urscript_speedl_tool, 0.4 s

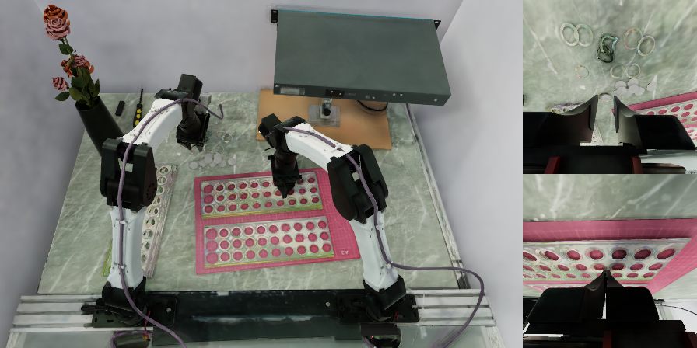R 83 930 502, 1 100 -1, 99 -1 10, 0. L -191 894 645, 7 94 33, 98 -1 -18, 30. Camera 949, 1 85 52, 100 -1 0

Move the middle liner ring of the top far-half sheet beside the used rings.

speedl(in_tool([0.000, 0.000, 0.000, 0.00, 0.00, 0.00]), a=5) # right
rq_move(255) # right
speedl(in_tool([0.091, -0.053, 0.056, 0.02, 0.28, -0.09]), a=5) # left
rq_move(196) # left
